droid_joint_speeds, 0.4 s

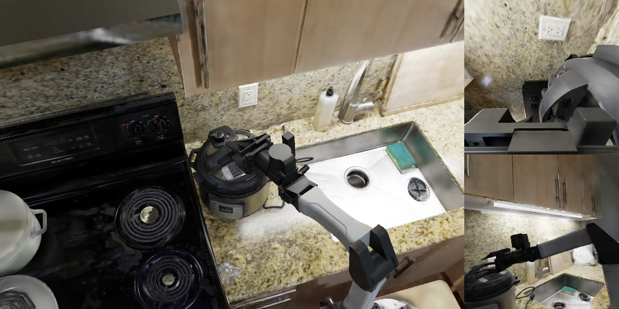R joints 19 98 80 7 -2 87, 501 225 286, 91 35 -19, -17 -10 -98, 41. Camera -128 399 1235, 54 -15 -83, -28 -96 0

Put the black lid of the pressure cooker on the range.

[0.00, 0.00, 0.01, -0.02, 0.00, -0.01, 0.45]
